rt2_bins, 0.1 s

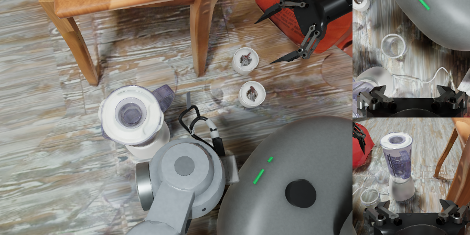R 381 -184 390, 43 64 -64, 83 -56 0, 96. L 334 151 333, 0 0 -100, -77 64 0, 96. Camera 345 157 1007, 12 -15 -98, -77 -64 0

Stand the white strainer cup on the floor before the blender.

1 128 128 128 128 128 128 0 128 128 128 128 128 128 0
